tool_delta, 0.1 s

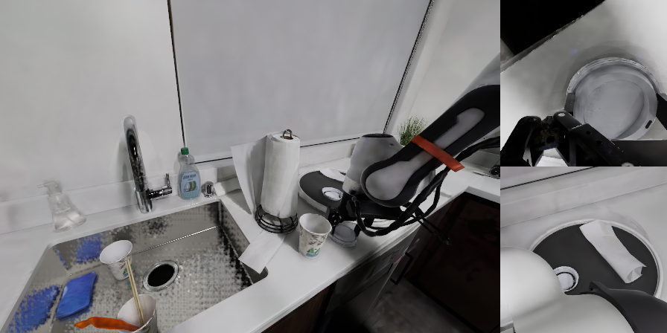R 340 449 464, 0 100 0, -100 0 8, 77. Camera 473, 2 42 91, 100 -5 0

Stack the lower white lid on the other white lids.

R499500500500500500490
